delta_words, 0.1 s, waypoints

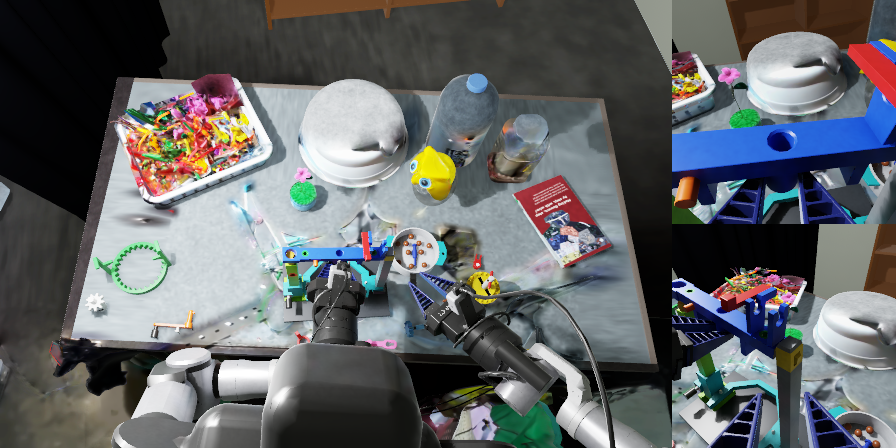R 189 1037 332, -65 22 73, 75 -1 66, 31. L 24 1078 390, 4 31 95, 99 9 -7, 24. Camera 1326, 2 91 40, 100 -2 0

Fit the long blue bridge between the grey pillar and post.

R right 1 down 1 near 1 tipaway 0 close 1 L right 1 down 4 cw 1 tipright 2 close 14
